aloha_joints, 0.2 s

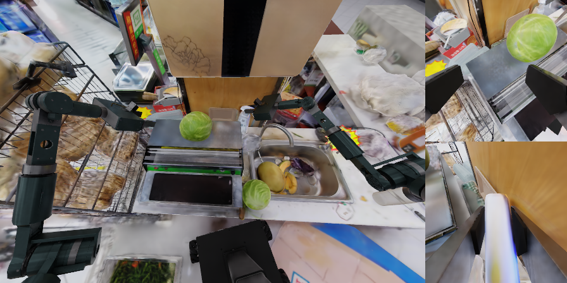R joints -46 76 73 -48 64 53 -56, 822 -220 218, 58 57 -58, 70 -72 0, 27. L joints -142 -80 113 -74 -45 85 25, 760 284 360, 39 -48 -79, -78 -63 0, 79. Torso joints 213. Base. Camera 325 88 806, 50 -10 -86, -23 -97 -3
[-2.472, -1.396, 1.978, -1.288, -0.793, 1.477, 0.442, 0.99, -0.798, 1.326, 1.279, -0.846, 1.120, 0.917, -0.981, 0.33, 0.213, 0.000, 0.000, 0.000]

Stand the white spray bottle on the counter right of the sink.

[-2.472, -1.396, 1.978, -1.288, -0.793, 1.477, 0.442, 1.00, -0.810, 1.295, 1.273, -0.920, 1.115, 0.953, -0.926, 0.00, 0.213, 0.000, 0.000, 0.000]
